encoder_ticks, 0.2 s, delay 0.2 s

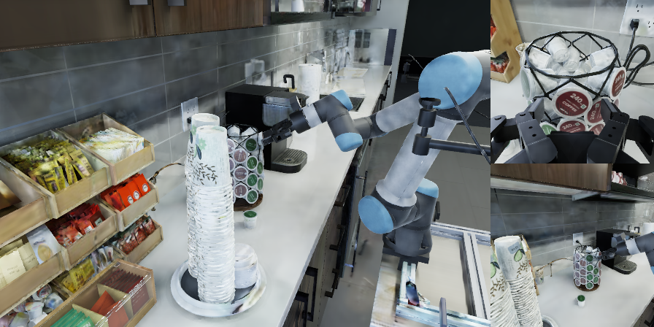R joints -215 -107 141 -171 -44 -34, 498 33 243, 83 30 -48, 34 -94 0, 70. Camera 66 1139 645, 39 -84 -39, -91 -42 0
-394,825,3656,107,1544,1665,70

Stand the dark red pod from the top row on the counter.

-391,828,3653,103,1543,1666,70
